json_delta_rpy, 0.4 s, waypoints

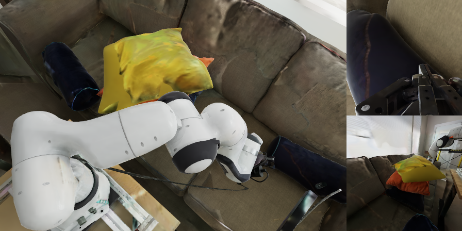R 600 -447 232, 40 -73 -55, -27 48 -83, 0. Camera 87 -297 1316, 33 30 -89, 67 -75 0

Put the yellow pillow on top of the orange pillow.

{"arm": {"position": {"x": 31.2, "y": 24.9, "z": -4.9}, "rotation": {"roll": -0.1, "pitch": -0.2, "yaw": -0.3}}}
